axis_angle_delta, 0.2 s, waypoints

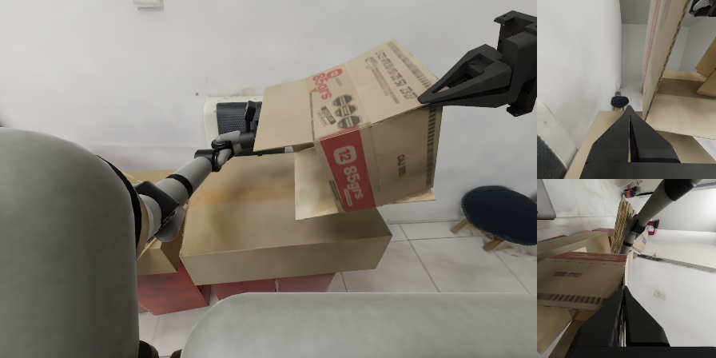R 340 -151 423, 8 86 -50, 0 50 87, 2. L 616 6 189, 5 -99 14, -100 -5 3, 0. Base. Camera 64 60 548, 71 -1 -70, 0 -100 1

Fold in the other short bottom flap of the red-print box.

right rotation: -0.66 -0.56 -0.49 0.1; gripper: 0.0
left position: -2.1 -2.6 2.1; rotation: -0.21 -0.77 -0.61 2.2
base: 0.0 0.0 -0.1
